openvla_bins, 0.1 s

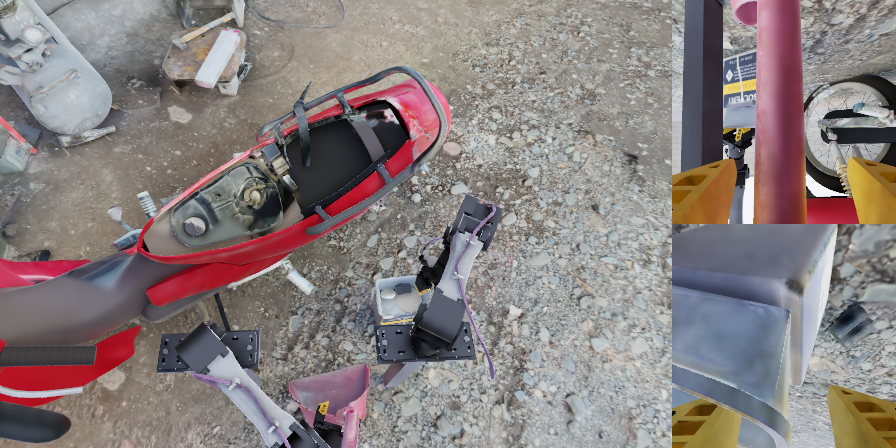R 302 222 1352, -29 75 59, 93 7 37, 49. L 10 515 1136, 23 -48 85, -96 -26 11, 66. Camera 1496, 1 -47 -88

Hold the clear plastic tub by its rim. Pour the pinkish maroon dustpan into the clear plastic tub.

128 128 128 128 128 128 155 128 128 128 129 128 128 255
